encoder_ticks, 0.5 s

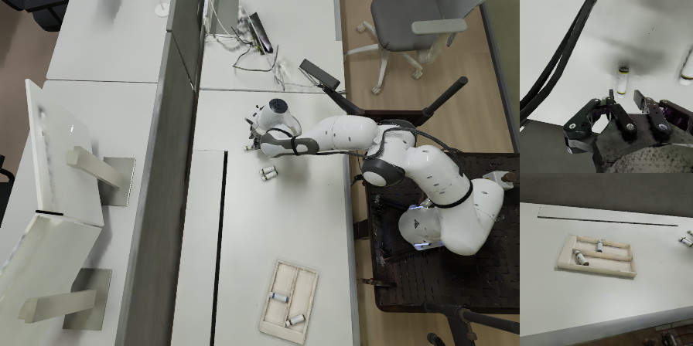R joints -34 62 4 -74 14 149 -58, 689 -402 65, 29 1 -96, -23 97 -6, 44. Camera 649 151 1325, 0 -30 -95, -100 -1 0
1656,2757,2094,1209,2204,3742,1394,44

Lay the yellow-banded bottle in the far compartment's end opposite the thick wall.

1666,2780,2086,1248,2200,3717,1402,44
